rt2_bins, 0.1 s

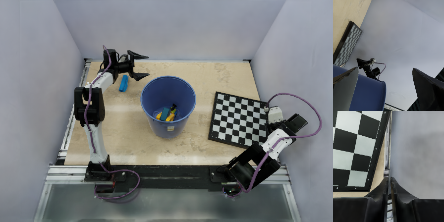R 171 -533 102, 48 -35 -81, 6 -90 42, 5. L 517 117 213, 41 -88 -23, 48 0 88, 86. Camera -157 16 958, 48 -1 -88, 0 -100 1

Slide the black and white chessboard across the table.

0 122 125 123 130 131 124 242 128 128 128 128 128 128 0
